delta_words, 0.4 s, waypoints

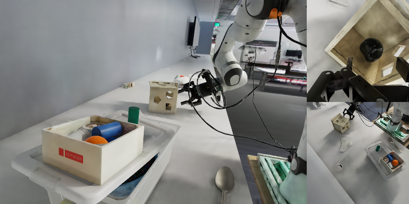R 163 268 998, -92 40 3, -24 -62 75, 72. Camera 341, 2 29 96, 100 -7 0

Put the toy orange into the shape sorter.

R right 20 up 15 near 13 ccw 1 tipleft 2 open 1
